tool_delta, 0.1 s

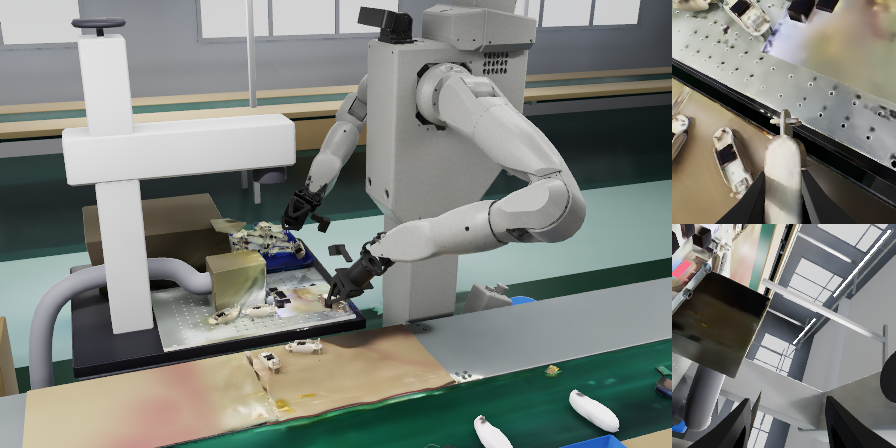R -137 698 1938, -27 5 -96, 40 -90 -16, 45. L -8 788 1609, -62 75 24, 62 28 74, 20. Camera 870, 0 34 94, 100 0 0

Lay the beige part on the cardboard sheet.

R500500500500500500501 L457506490501496495495
